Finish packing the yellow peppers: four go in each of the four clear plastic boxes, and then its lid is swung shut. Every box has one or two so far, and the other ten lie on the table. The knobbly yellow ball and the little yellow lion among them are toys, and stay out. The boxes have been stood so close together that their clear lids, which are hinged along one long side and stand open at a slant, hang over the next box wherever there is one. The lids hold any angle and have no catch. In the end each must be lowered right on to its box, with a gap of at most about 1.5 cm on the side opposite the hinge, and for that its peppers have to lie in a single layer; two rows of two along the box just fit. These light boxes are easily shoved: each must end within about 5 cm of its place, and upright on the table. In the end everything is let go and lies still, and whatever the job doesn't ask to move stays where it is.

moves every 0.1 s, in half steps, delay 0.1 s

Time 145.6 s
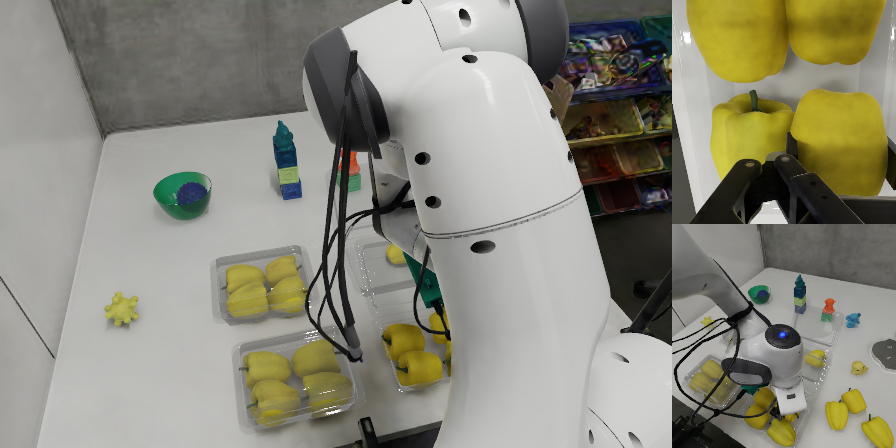C541 R556701402500600497482502598060e519542352

R509504508507496498514
R506500508506496500512
R506498505504498498512
R504498504504498498506
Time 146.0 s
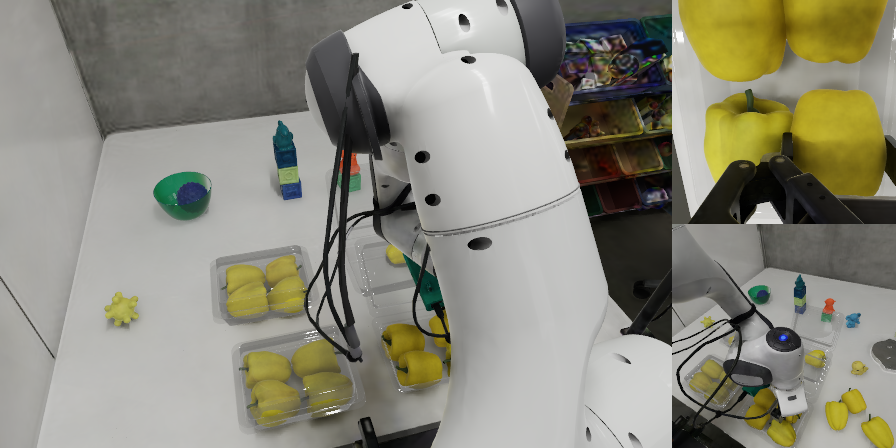C541 R557701403500600498481502598072e520543353

R504498504
R501500501
hold
hold
